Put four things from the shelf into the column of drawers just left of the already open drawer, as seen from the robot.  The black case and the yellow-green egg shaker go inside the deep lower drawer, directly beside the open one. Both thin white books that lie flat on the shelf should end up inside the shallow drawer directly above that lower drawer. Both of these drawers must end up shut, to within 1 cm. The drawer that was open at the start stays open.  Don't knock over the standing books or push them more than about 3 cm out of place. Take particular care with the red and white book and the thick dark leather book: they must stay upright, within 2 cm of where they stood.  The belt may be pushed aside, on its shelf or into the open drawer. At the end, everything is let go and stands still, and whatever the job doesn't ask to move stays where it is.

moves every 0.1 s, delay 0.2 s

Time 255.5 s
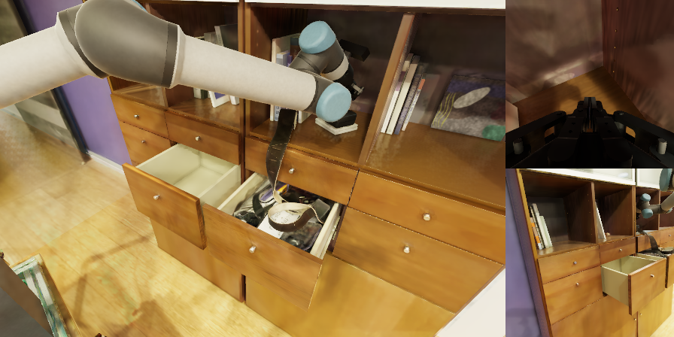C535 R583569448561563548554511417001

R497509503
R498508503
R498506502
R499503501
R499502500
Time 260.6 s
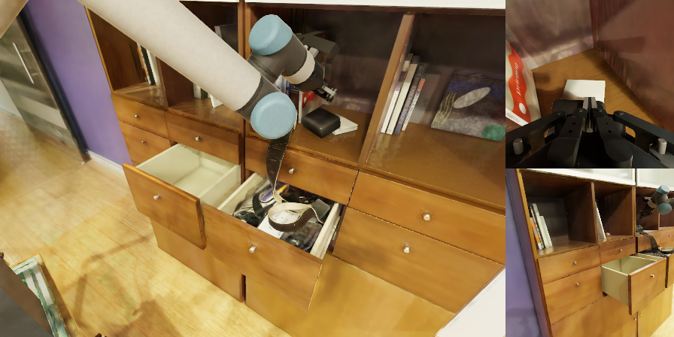C535 R556562422564558550555510417001

R501496499
R501497499
R501498499
hold
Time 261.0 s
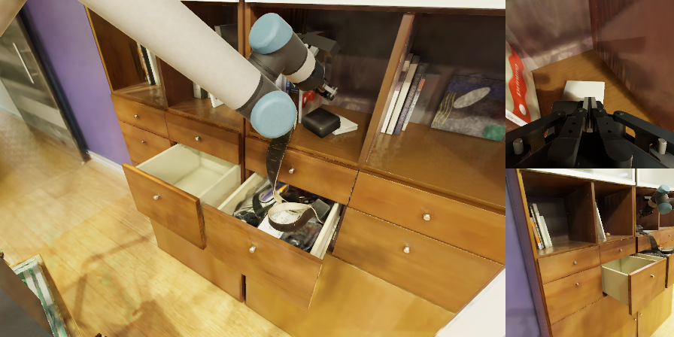C535 R556561421564558550555510417001

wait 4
R500501500498497499499
R500503499496495499499
R499505499493492498499
R499507499491490497499
R499507499489487496499
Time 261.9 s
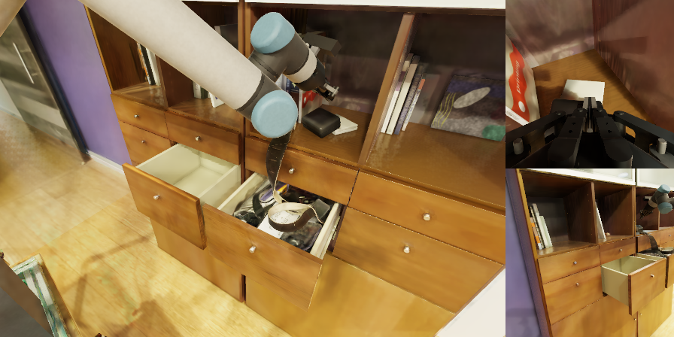C535 R556561421563559551559507419001

R499508498488485496499
R498510498488483495499
R498510498487481495499
R497510498487479494499
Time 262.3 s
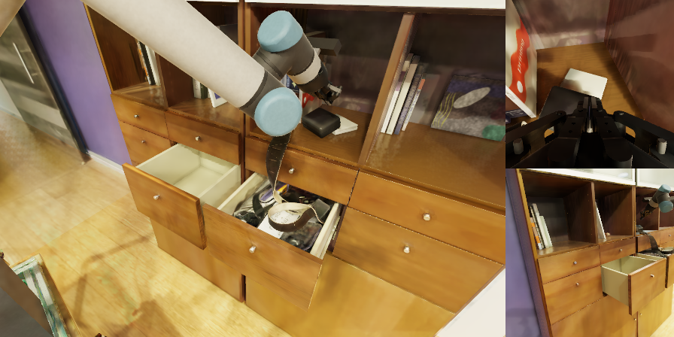C535 R556564421557563552571494430001

R497511497487478494499
R496510497488477493499
R496509496488477493499
R495509496489477493499
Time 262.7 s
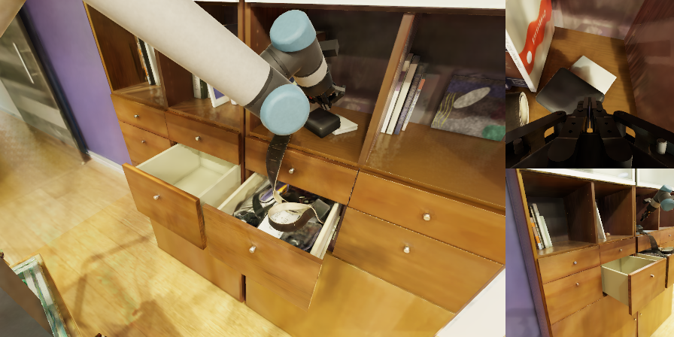C535 R554567420546569556587476458001

R494508496491477493499
R494507497492477493499
R494506497493478493499
R495504497494479493499
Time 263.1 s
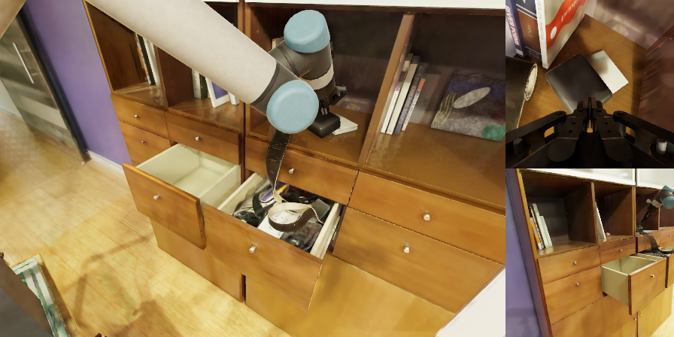C535 R552570418536572559593466485001

R495503497495480493499
R495502497496481493499
R495502497497484494499
R496502497498487495499
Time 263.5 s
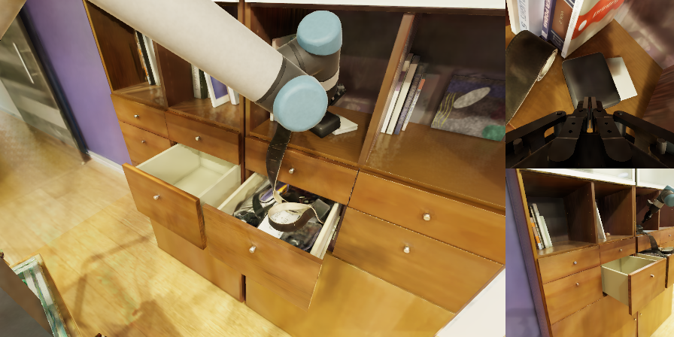C535 R550571417527574561590457512001

R497501498499489496499
R498501499499492497499
R499500499499495498499
R499501500
